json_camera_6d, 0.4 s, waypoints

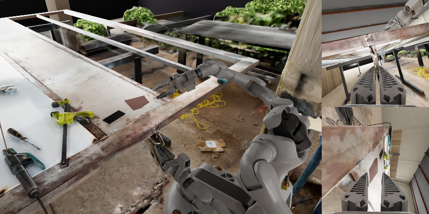R -22 -78 1193, -90 44 1, -34 -69 -64, 52. L -16 207 1108, -57 -54 62, 77 -10 62, 11. Camera 641, 0 -84 -55
{"right": {"position": [-0.022, -0.078, 1.193], "rotation": [0.273, 0.578, -0.769, -0.344, -0.688, -0.639], "gripper": 0.052}, "left": {"position": [-0.016, 0.207, 1.108], "rotation": [0.277, -0.833, -0.479, 0.775, -0.100, 0.624], "gripper": 0.011}}

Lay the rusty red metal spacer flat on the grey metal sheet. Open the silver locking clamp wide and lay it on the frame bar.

{"right": {"position": [0.035, -0.106, 1.189], "rotation": [0.111, 0.168, -0.979, -0.216, -0.958, -0.189], "gripper": 0.055}, "left": {"position": [0.038, 0.212, 1.121], "rotation": [0.266, -0.839, -0.475, 0.881, 0.012, 0.472], "gripper": 0.000}}
